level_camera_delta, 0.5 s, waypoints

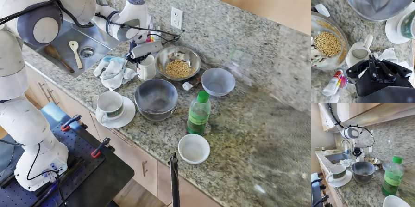R -91 889 879, -4 100 -1, -89 -4 -46, 5. Camera 1181, 0 81 59, 100 1 0

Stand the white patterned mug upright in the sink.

R488464483499500500495
